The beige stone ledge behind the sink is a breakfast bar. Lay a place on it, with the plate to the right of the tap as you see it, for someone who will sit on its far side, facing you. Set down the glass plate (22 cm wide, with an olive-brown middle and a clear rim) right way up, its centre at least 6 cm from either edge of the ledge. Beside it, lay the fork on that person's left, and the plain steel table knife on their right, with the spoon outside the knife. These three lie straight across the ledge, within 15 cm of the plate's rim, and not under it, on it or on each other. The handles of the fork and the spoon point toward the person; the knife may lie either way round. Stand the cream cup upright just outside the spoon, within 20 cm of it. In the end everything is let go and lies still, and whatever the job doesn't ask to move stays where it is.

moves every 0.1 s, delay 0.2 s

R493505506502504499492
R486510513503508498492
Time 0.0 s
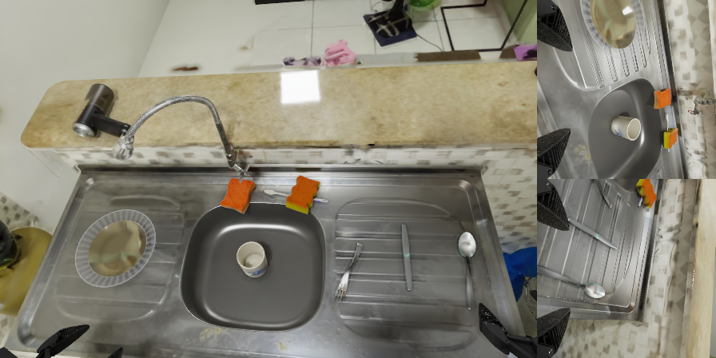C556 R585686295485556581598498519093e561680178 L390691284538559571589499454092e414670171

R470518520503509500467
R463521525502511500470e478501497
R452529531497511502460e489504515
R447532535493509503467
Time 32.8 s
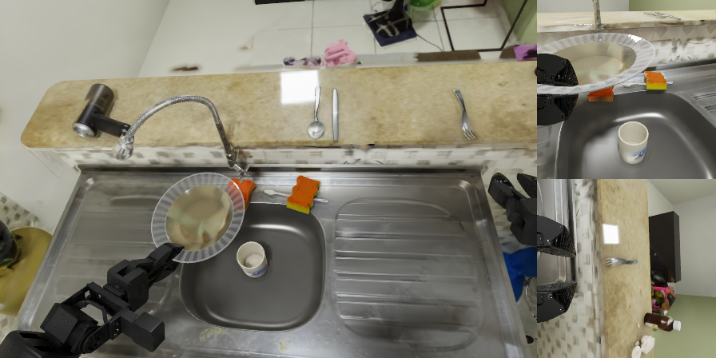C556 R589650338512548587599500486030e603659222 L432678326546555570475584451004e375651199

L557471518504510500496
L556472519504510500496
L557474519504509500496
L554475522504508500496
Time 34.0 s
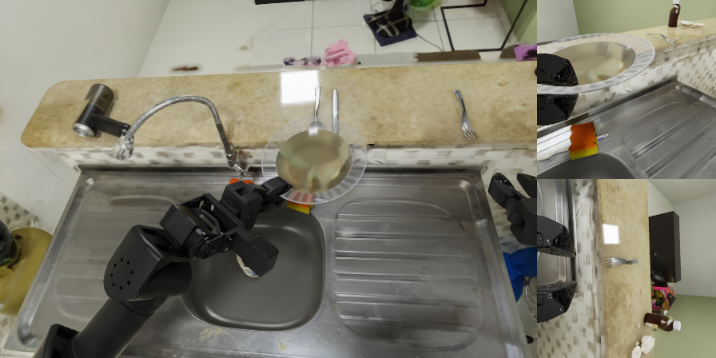C556 R589650338512548587599500486030e603659222 L495662350561554557462584461004e399657254

L550484533502501500496
L549486534
L547487536502500501496
L547488536502499501496
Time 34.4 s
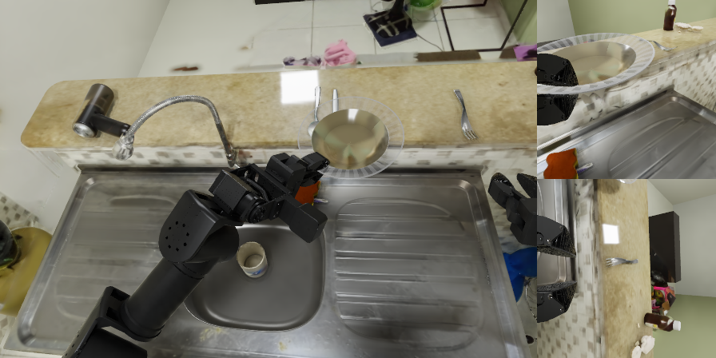C556 R589650338512548587599500486030e603659222 L514660362561556556460583461004e418654267

L545489537502498501496
L544492537501497500496
L537494534501497500496
L532494530501497501496e537463515
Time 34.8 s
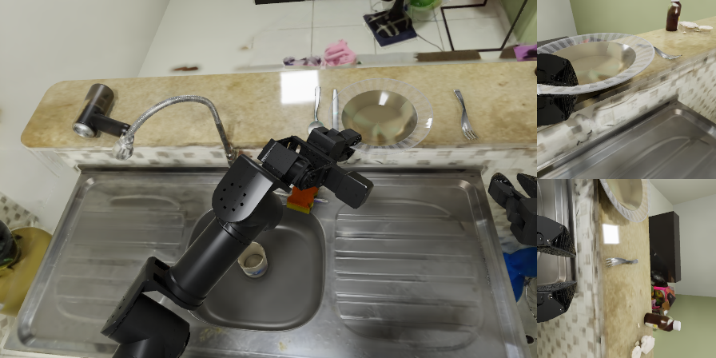C556 R589650338512548587599500486030e603659222 L532661376557558558459581459004e437646276

L521497522501496501496e526470511
L512498516502495501496
L507504508
L504505504
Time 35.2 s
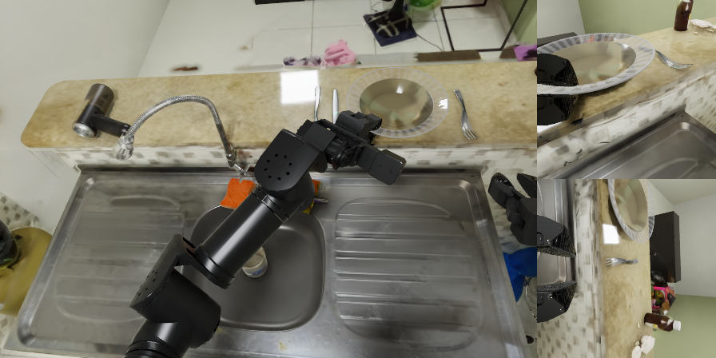C556 R589650338512548587599500486030e603659222 L541664384553560560460580455004e449637280

L502501503e496495502
L502500501e495494503
L499499501
L499498501
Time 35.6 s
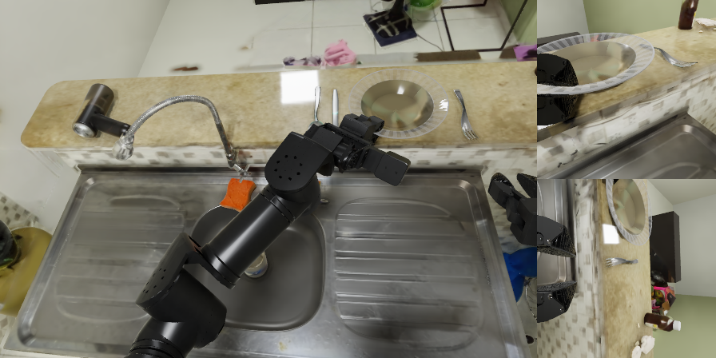C556 R589650338512548587599500486030e603659222 L542666385553559561461581456004e451635280

L499498501
L499498501
L499498501
L499498501
L499498501
L500498501
hold
